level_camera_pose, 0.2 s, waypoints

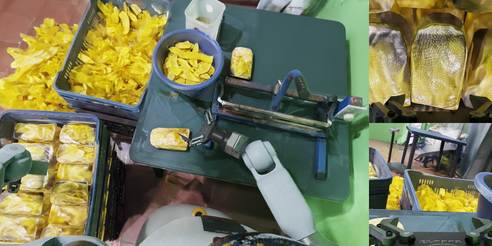R -2 915 331, -80 31 52, 47 -22 86, 103. L -614 1009 149, -47 88 2, -2 1 -100, 91. Camera 1027, 0 94 33, 100 0 0
R500729333420531552547478586103 L346752287453588502498501400091

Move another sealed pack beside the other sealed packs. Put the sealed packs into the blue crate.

R504725336424519562558478578103 L355749290464593501504503400090
